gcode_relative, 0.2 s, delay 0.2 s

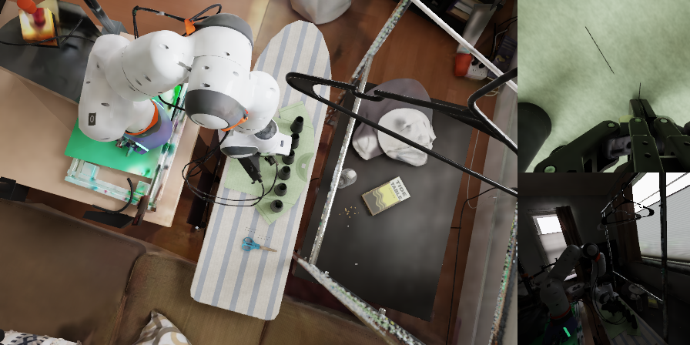R 371 62 153, 1 0 -100, -79 62 -1, 1. Camera 435 -202 1425, -5 15 -99, 95 30 0

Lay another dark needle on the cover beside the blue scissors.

G91 G1 X0.6 Y-29.1 Z0.8 A-0.1 B-0.2 C3.5 S0.0
